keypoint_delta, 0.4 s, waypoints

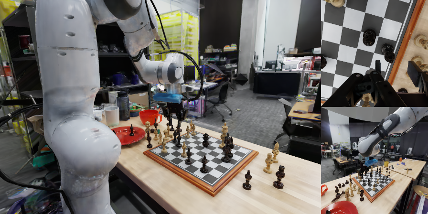R 63 317 830, 0 100 0, -83 0 55, 42. Camera 431, -1 26 97, 100 3 0

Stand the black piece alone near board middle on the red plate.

R501557499504500501496499505
